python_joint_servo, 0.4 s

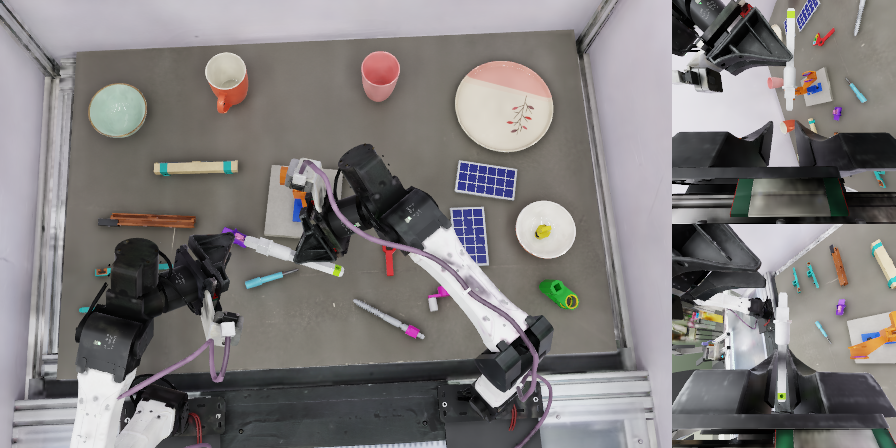R joints 37 100 107 -55 -49 -2, 245 38 310, -12 87 -48, 81 -19 -56, 12. L joints -17 60 80 -60 39 99, 246 149 348, 38 -77 -51, -50 29 -81, 34. Camera -14 -11 1441, 26 -1 -97, -5 -100 0
right.servo_j([0.654, 1.746, 1.875, -0.964, -0.852, -0.032])
right.gripper.move(0.012)
left.servo_j([-0.298, 1.044, 1.403, -1.054, 0.689, 1.735])
left.gripper.move(0.034)

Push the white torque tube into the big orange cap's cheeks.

right.servo_j([0.633, 1.762, 1.911, -1.010, -0.895, -0.065])
right.gripper.move(0.000)
left.servo_j([-0.330, 1.057, 1.390, -1.043, 0.682, 1.716])
